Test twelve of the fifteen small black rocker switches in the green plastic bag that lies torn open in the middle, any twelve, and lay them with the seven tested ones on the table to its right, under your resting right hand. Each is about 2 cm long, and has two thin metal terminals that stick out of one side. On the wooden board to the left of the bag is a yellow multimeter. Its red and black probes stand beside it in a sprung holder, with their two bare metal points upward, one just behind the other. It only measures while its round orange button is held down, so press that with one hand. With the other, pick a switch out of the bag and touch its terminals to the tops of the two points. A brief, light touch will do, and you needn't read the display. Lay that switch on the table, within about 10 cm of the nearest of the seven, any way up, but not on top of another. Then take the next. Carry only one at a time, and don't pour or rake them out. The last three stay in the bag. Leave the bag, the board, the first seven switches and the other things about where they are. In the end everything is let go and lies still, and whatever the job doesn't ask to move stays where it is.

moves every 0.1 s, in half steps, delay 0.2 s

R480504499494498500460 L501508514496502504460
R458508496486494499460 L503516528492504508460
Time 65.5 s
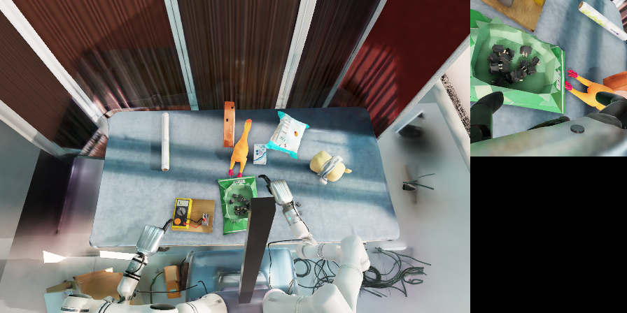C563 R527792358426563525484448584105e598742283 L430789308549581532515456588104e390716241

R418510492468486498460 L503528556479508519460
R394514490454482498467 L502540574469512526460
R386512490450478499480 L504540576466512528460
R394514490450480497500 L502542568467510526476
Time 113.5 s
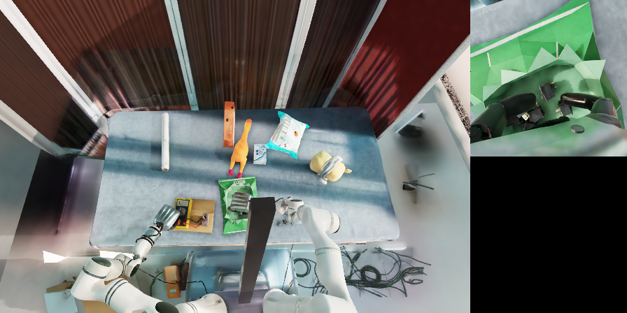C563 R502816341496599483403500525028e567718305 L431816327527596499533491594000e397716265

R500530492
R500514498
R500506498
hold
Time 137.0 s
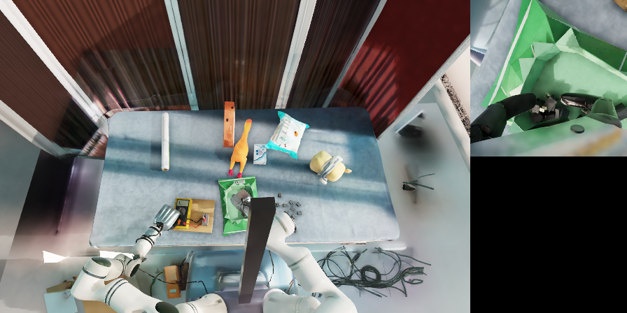C563 R503813340505597475441523578027e528697295 L431816327527596499533491594000e397716265

R490500505510492495500
R494498506506496498500
R494496504
R498498502
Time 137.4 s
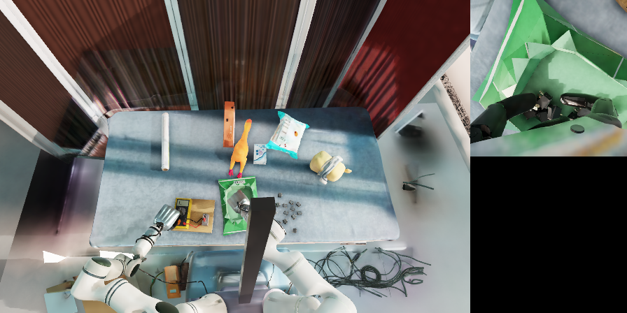C563 R501813341512598485437519576027e522700290 L431816327527596499533491594000e397716265

hold
hold
R500482502
R500464504
R503448514495486516500
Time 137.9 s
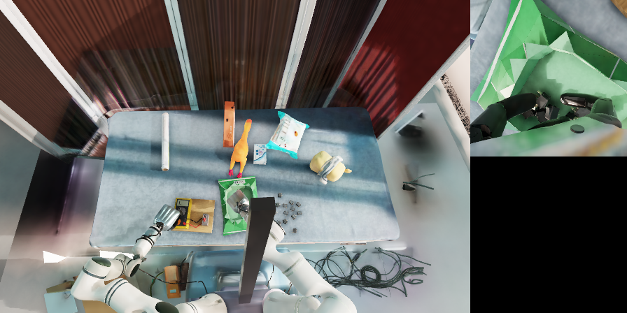C563 R501812341511598486437518576027e523700291 L431816327527596499533491594000e397716265

R511446519488470531500
R529458528488468533500
R529466528490468532500
R531474528493472526500
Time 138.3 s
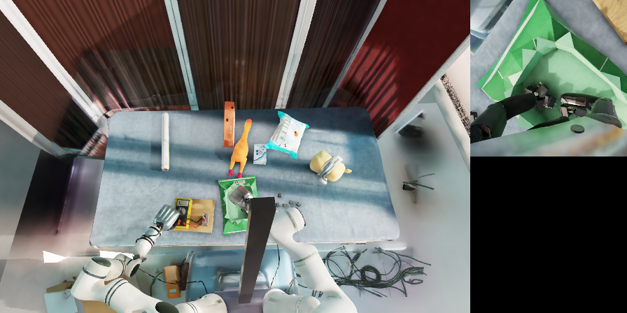C563 R502804343500598481426513566027e538694299 L431816327527596499533491594000e397716265

R529480524495476518500
R521486517497482512500
R515490513500488508500
R510496505500494504500
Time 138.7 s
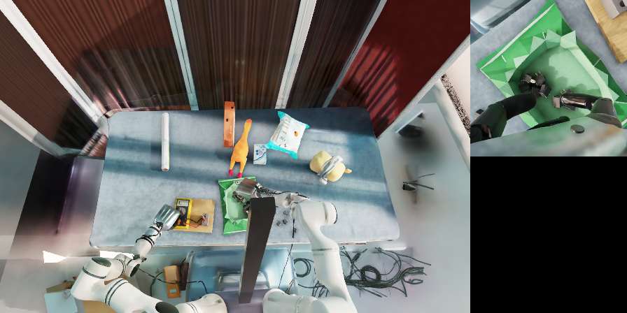C563 R507798348486595474415502552027e559697306 L431816327527596499533491594000e397716265

hold
hold
hold
hold
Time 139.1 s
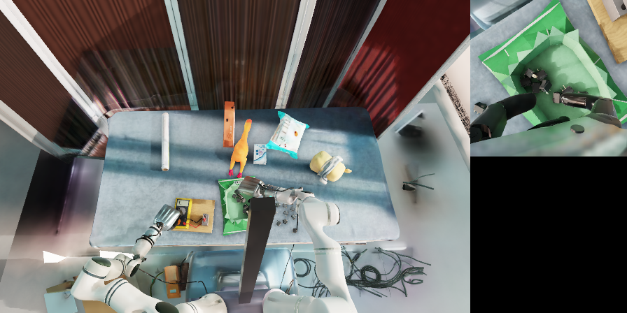C563 R508797349485595473413500549027e561699306 L431816327527596499533491594000e397716265

R500508500506494494500
R500514498513486491500
R498522494521472483500
R498528494529462478500
R496528494533456476500
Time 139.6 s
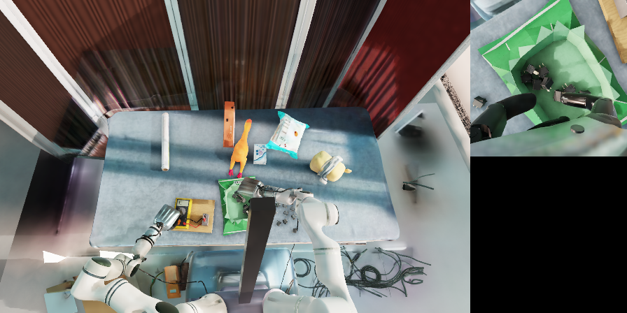C563 R509800349492597479409502542027e560700306 L431816327527596499533491594000e397716265

R498528494533454474500
R496526494536454472500
R496528492536454472500
R498526492529460478500
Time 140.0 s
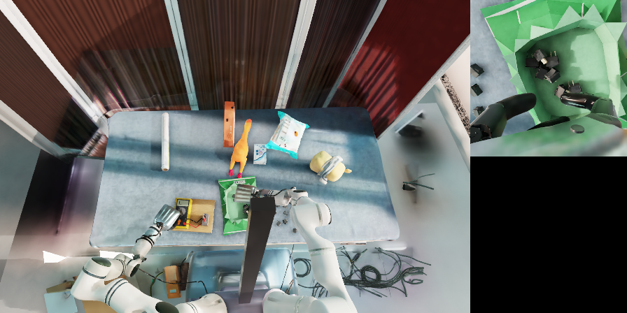C563 R509805349513599505402512513027e555702306 L431816327527596499533491594000e397716265

R500526492525466479500
R500522496521474483500
R498520494515478485500
R500516496511486491500
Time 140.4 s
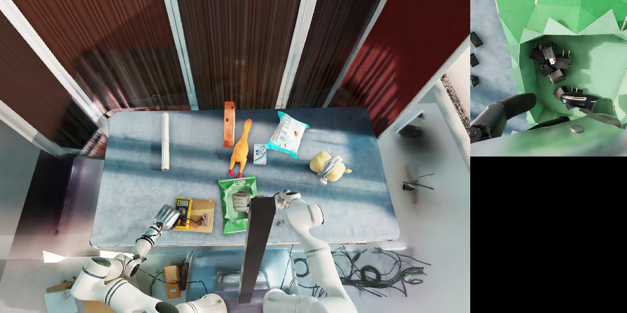C563 R509810348524592531404528491027e550703305 L431816327527596499533491594000e397716265

R498514498506492494500
R498508498
hold
hold
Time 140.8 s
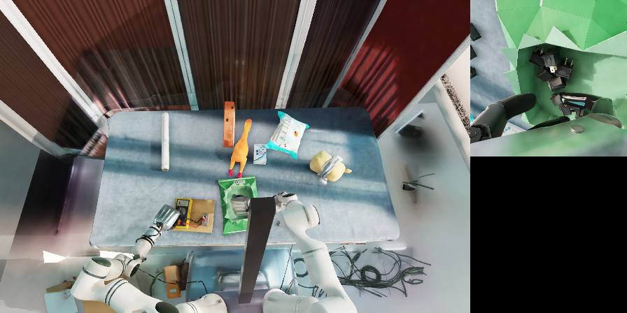C563 R509813347526588539407535484027e548704304 L431816327527596499533491594000e397716265

hold
R498516500502500500496
R498534500 L500498502
R500538498
R502530498
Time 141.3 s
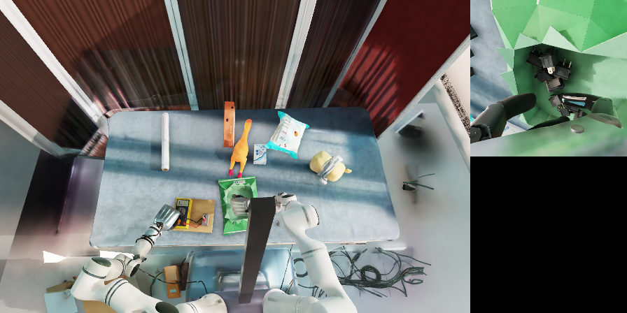C563 R509815347526588540408535484027e548706304 L431816327527596499533491594000e397716265

R502516500
R502506498
hold
hold
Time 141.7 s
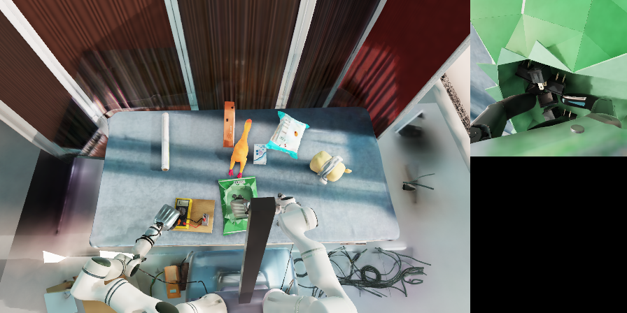C563 R508820347526588540407535484027e549711304 L431816327527596499533492594000e397716265

hold
R502500502500500500474
R502498502500500500474
R502500500500500500484
R500500500498500500484
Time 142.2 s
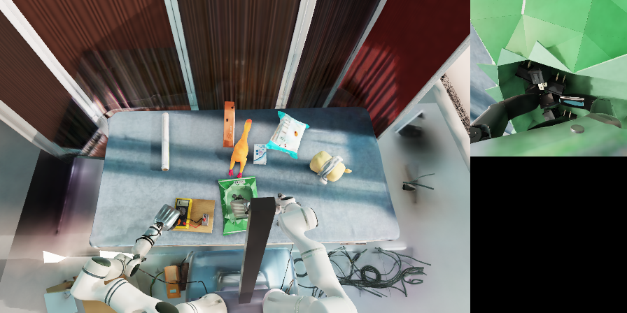C563 R509820347526588540408535485020e549711304 L431816327527596499533492594000e397716265

R500478500500500500484
R500456500
R488444499483516513490
R478442499467532526490
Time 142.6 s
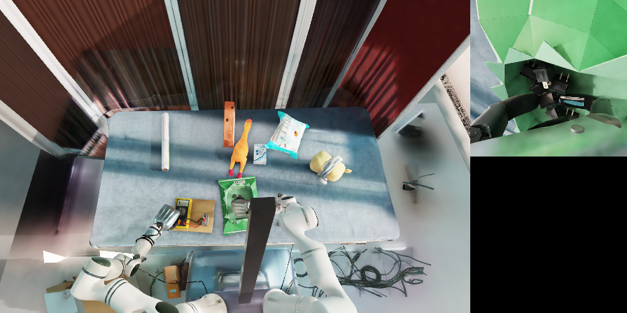C563 R509818347527588540408535484020e549709304 L431816327527596499533492594000e397716265

R468456494460538530490
R462468490458542532490
R458476490458542532490
R460478492456544532490
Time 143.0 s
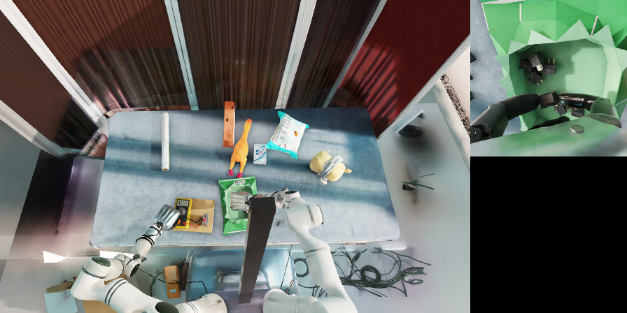C563 R505808345517598511401517501020e551704305 L431816327527596499533492594000e397716265

R462482490456544532490
R463486486456544532490
R463486486454544534490
R463486486454544534490
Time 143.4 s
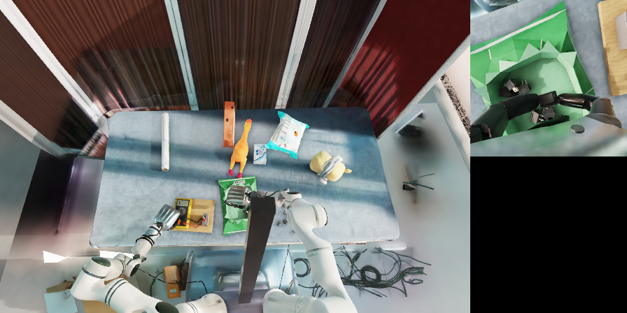C563 R497804343492597478405499530020e555707306 L431816327527596499533492594000e397716265

R465486486454544532490
R465486486454544532490
R465486488454544532490
R465486486452546534490
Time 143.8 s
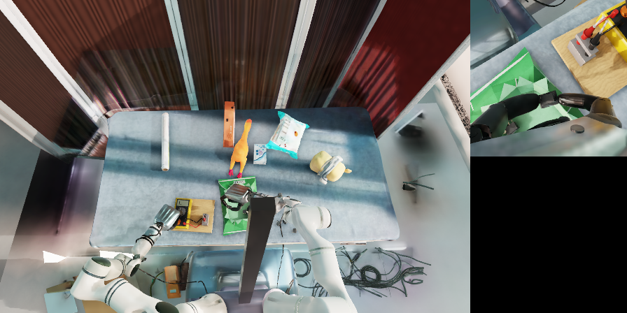C563 R490801341460581456420493560020e559710306 L431816327527596499533492594000e397716265

R465486486452546534490
R465486486452546534490
R463484488452546534490
R461482486452544534490
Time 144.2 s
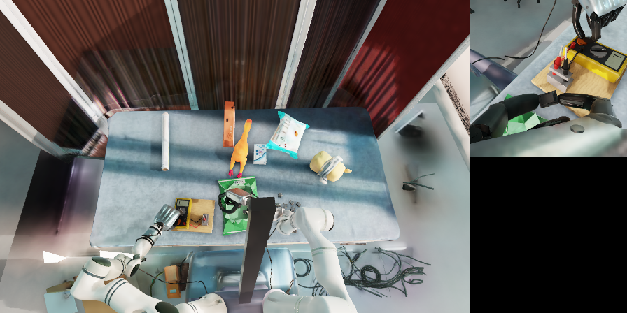C563 R483798338430552452444501583020e562715306 L431816327527596499533492594000e397716265

R459480486454544534490
R457480486454546534490
R459484486456542530490
R463484486460538528490
